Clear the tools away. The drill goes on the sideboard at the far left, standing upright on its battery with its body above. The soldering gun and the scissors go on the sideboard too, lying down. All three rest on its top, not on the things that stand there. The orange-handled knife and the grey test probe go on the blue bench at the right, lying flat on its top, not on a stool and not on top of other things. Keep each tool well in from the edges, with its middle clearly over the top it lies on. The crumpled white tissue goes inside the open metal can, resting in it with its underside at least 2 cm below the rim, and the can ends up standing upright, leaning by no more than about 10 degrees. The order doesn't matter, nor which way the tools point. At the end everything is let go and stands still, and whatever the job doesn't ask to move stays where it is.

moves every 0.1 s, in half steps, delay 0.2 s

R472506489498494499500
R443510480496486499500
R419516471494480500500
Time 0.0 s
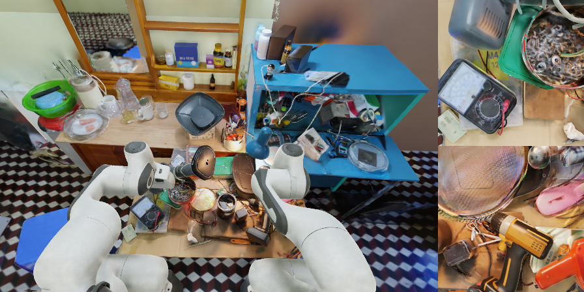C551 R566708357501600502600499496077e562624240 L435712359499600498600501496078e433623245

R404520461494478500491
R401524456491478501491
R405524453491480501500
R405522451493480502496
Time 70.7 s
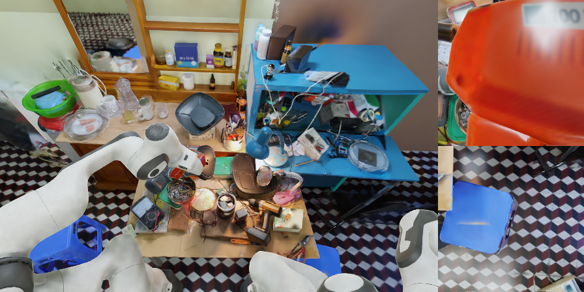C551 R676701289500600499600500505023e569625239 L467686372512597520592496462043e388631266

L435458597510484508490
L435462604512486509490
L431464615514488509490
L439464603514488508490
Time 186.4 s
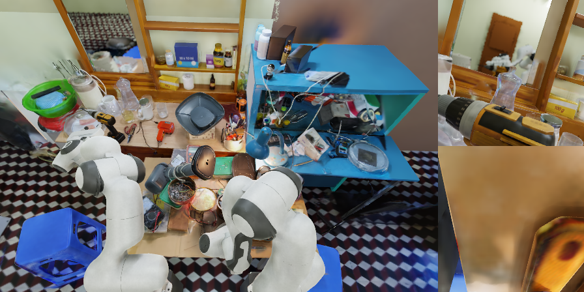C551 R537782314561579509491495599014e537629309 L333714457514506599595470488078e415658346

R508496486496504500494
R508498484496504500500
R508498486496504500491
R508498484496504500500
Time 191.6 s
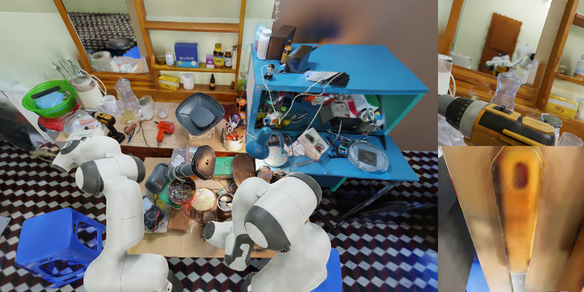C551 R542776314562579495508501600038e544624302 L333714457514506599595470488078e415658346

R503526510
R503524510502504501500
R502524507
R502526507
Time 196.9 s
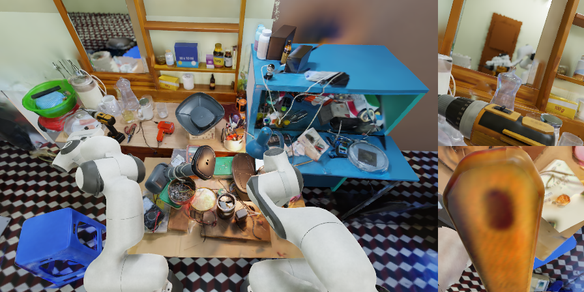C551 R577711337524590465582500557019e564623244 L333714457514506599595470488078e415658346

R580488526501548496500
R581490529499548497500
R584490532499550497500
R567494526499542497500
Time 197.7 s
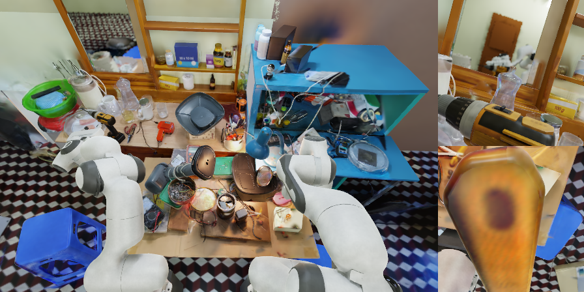C551 R598705344506592462599500516019e564619254 L333714457514506599595470488078e415658346

R584496543500550500500
R572498536498542499500
R579500541496546500500
R582502544496552500500
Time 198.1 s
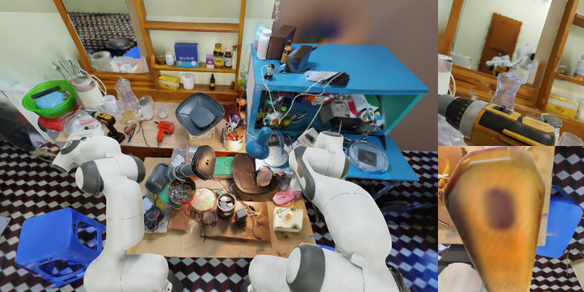C551 R607703349497593464600502497019e565618261 L333714457514506599595470488078e415658346

R588502551492560503500
R593502555492562505500
R596504558489562506500
R597506560489562506500
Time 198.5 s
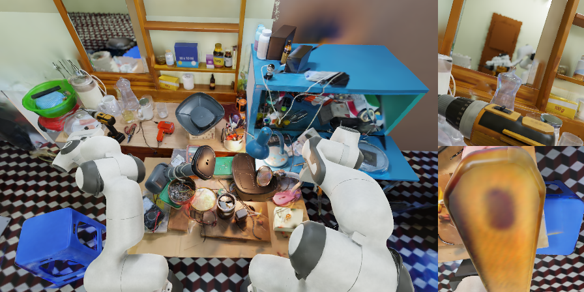C551 R615702355485593466596506474019e569617272 L333714457514506599595470488078e415658346

R596510562486562508500
R595510564486562508500
R597512567486562508500
R598512569486562508500
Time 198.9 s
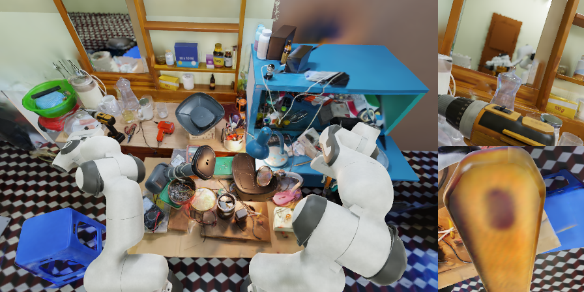C551 R625702363470591470584511448019e574619287 L333714457514506599595470488078e415658346

R597514571485562507500
R597514571485562507500
R599516572485562507500
R599516572485560507500
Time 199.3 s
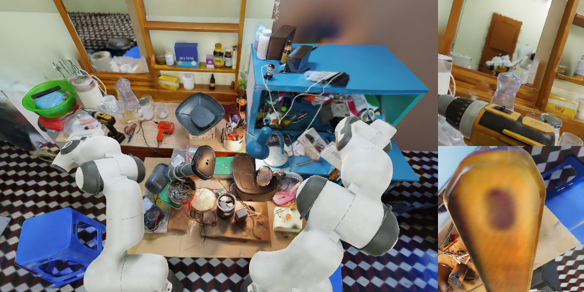C551 R635702374456587478565514425019e581624301 L333714457514506599595470488078e415658346

R600516570485560507500
R600516570485560507500
R580516548486544503500
R579516545486544503500
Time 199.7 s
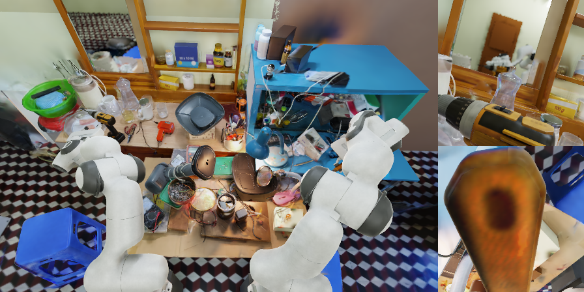C551 R644703386446583489541515410019e589631312 L333714457514506599595470488078e415658346

R580516550486548503500
R581518552485556505500
R584524554485560507500
R583536551486558508500
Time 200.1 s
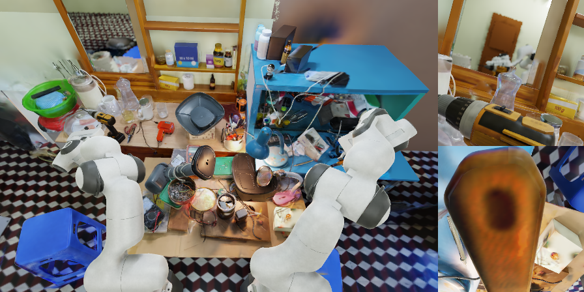C551 R652705394441581499520514403019e595639319 L333714457514506599595470488078e415658346

R580546550486554508500
R568566545488538504500
R561584542487526499500
R552592539491516496500
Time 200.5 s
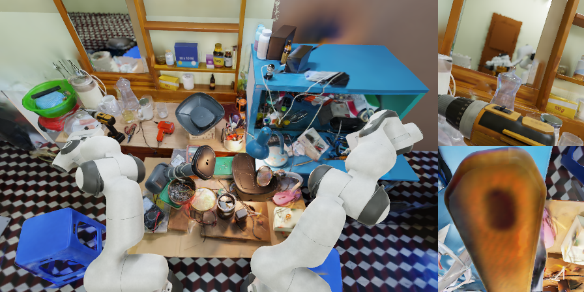C551 R659709403437577512496512401019e602646323 L333714457514506599595470488078e415658346

R544576532491512496500
R539568521493510495500e523556528
R536558514493510495500
R536552507494510493500
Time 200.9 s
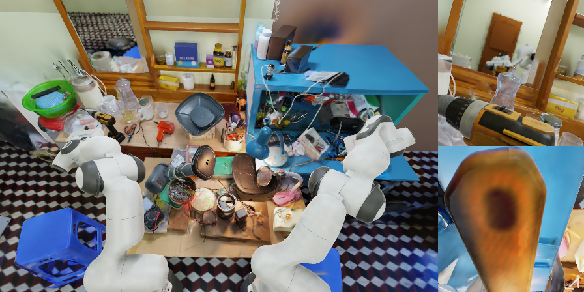C551 R661721408436576512494510401019e606654328 L333714457514506599595470488078e415658346

R533548504492510493500
R531544503493508491500
R530538501493508491500
R528534500495508492500
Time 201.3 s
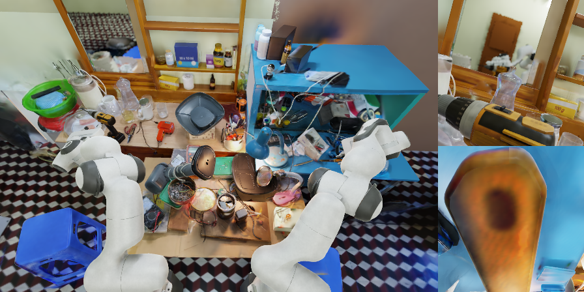C551 R662726410436576512492510401019e607658330 L333714457514506599595470488078e415658346

R528532500495508492500
R528532500495506492500
R527534497494506493500
R527530497494506493500
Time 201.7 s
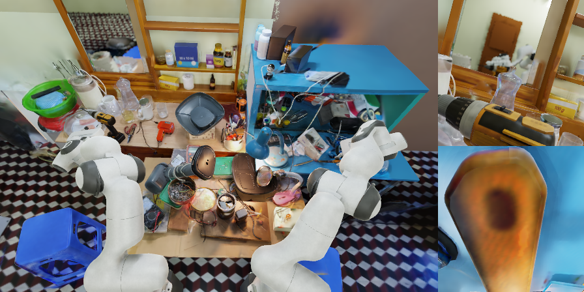C551 R662729411436576513492509401019e607659330 L333714457514506599595470488078e415658346

R529526496495506492500
R529520496495506492500
R529516496497506492500
R527514495497506492500
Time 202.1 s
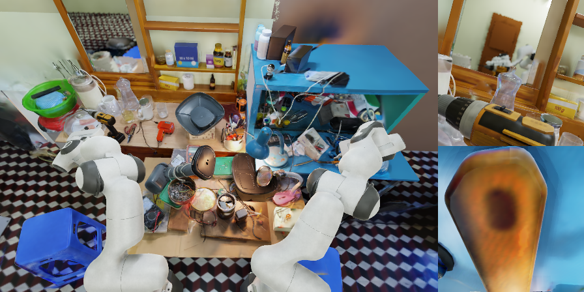C551 R661731411436576512492509401019e607660331 L333714457514506599595470488078e415658346

R528514494495506492500
R524514494496506494500
R517510496495504496500
R509506499
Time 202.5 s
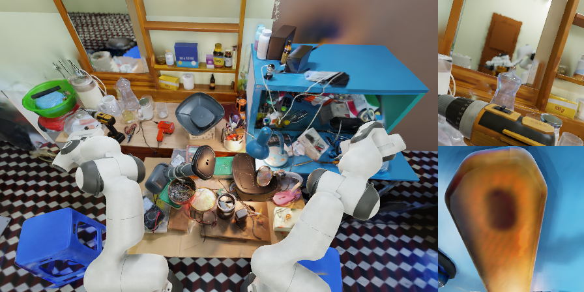C551 R664732411438577513490509401019e608661331 L333714457514506599595470488078e415658346

hold
hold
hold
hold
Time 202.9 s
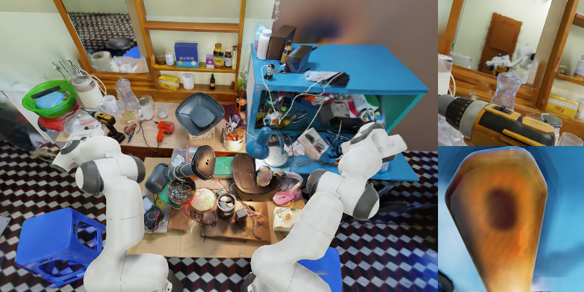C551 R665733411439578513489508401019e608662331 L333714457514506599595470488078e415658346

R497498497
R497500497
R497500497
R497500497
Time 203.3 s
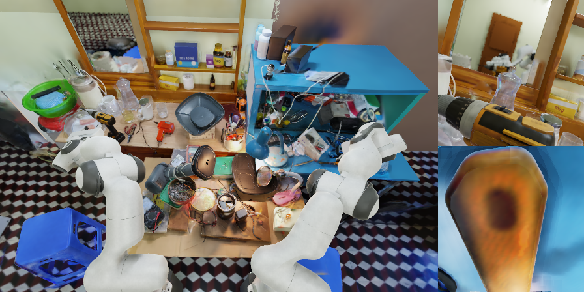C551 R665733411439578512489507401019e608662332 L333714457514506599595470488078e415658346

R497500497
R498500495
R498500495
R498500495
R498500495
R498500495
R498500495
R499500497
R499498497
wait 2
R498502499500500500490
R498506499
R498510499
R500512500
R500514500
R501516503
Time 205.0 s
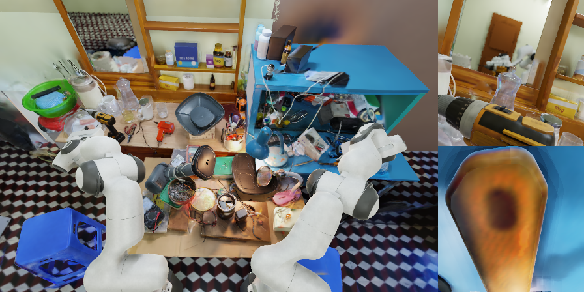C551 R665734410438578512489507401019e608662332 L333714457514506599595470488078e415658346

R503518503
R502520505
R504520506
R506522507
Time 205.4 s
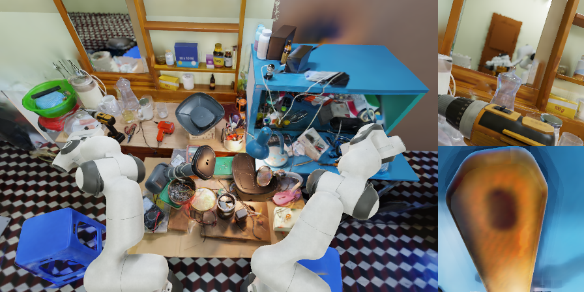C551 R664735410438577512488506401019e608662332 L333714457514506599595470488078e415658346

R505524508
R500500500500500500490
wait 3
R500500500500500500520
R500500500500500500520
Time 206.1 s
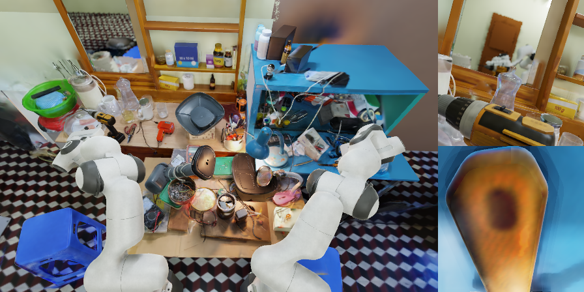C551 R664736410438577512488505401019e608662332 L333714457514506599595470488078e415658346

R500500500500500500516
hold
hold
hold
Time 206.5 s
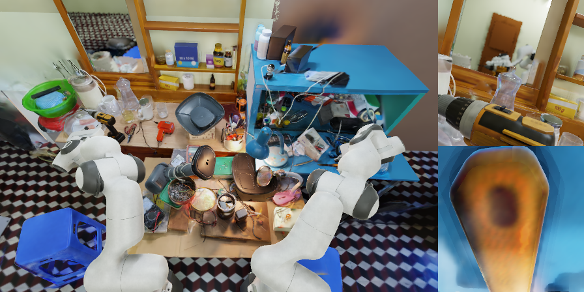C551 R664736410438577512488506401036e608662332 L333714457514506599595470488078e415658346

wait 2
R500498500
R500496500
R501464496
R500432494
R505394481
R508368467
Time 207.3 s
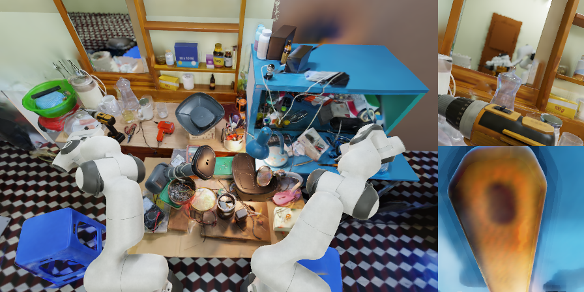C551 R664734409437577512488505401036e608660331 L333714457514506599595470488078e415658346

R514360446
R516364429
R513410443
R505454464
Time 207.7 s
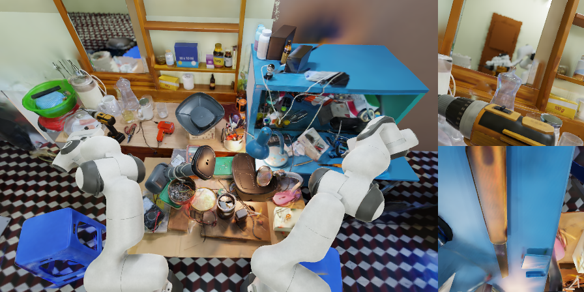C551 R665714403438578511489505401036e606654327 L333714457514506599595470488078e415658346

R499490485
R497508497
R497510501
R499506504
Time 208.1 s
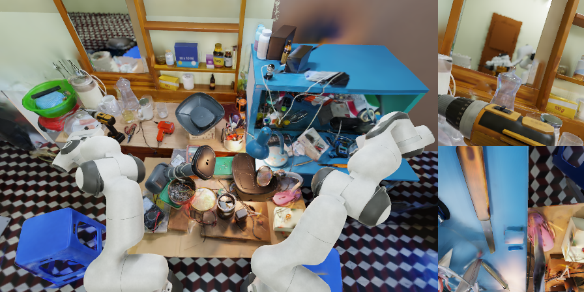C551 R666707398438577512488505401036e605649324 L333714457514506599595470488078e415658346

R500504504
hold
R504502501
R506500500
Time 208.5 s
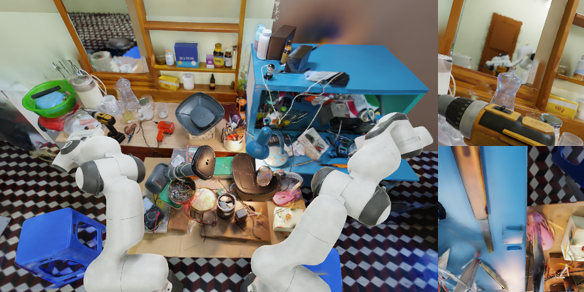C551 R665708398437577511488505401036e605649324 L333714457514506599595470488078e415658346

R506500500
R504500500
hold
hold
hold
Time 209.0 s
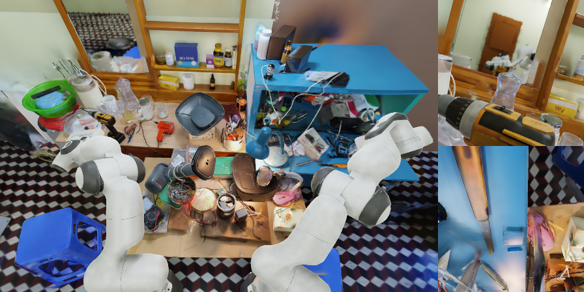C551 R666708399438577512488505401036e605649324 L333714457514506599595470488078e415658346

hold
hold
hold
hold
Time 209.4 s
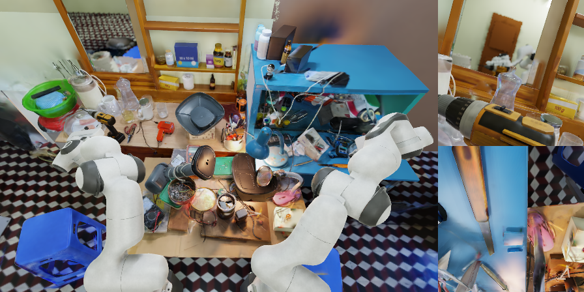C551 R666708398438577512488505401036e605649323 L333714457514506599595470488078e415658346

hold
hold
hold
hold
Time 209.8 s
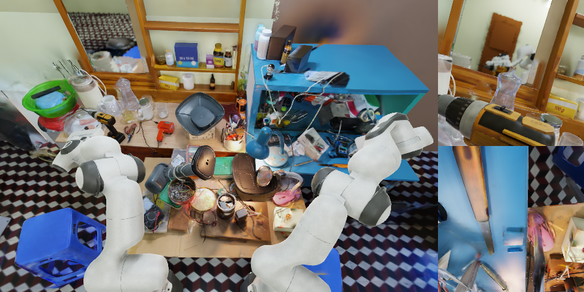C551 R666708398438577512488506401036e605649323 L333714457514506599595470488078e415658346

hold
hold
hold
hold
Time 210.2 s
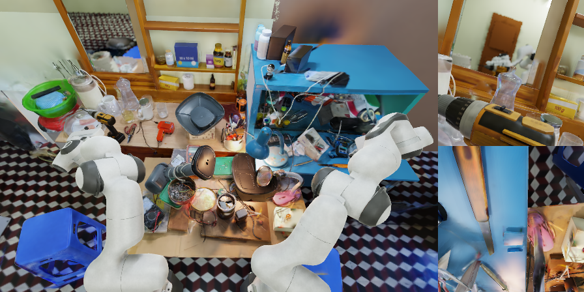C551 R666708398438577512488506401036e605649323 L333714457514506599595470488078e415658346

done
